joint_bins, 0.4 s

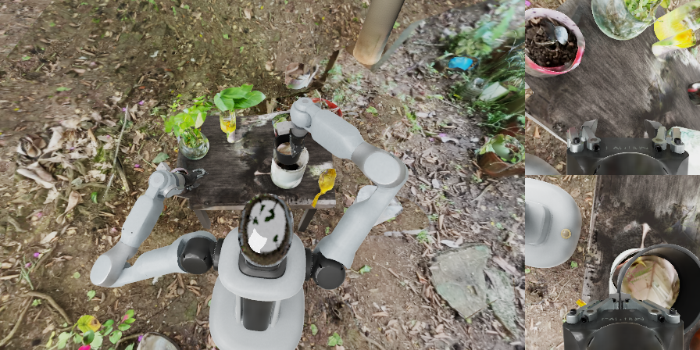R joints -107 -68 83 84 47 -27 -77, 491 -85 315, 0 1 -100, 96 29 1, 3. L joints 89 -26 -67 -126 -163 21 -69, 391 323 184, 50 -30 -82, 59 -57 57, 71. Camera -169 3 1377, 46 3 -89, 11 -99 2

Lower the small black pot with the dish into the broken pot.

139 120 105 123 149 138 136 0 128 128 128 128 128 128 128 176
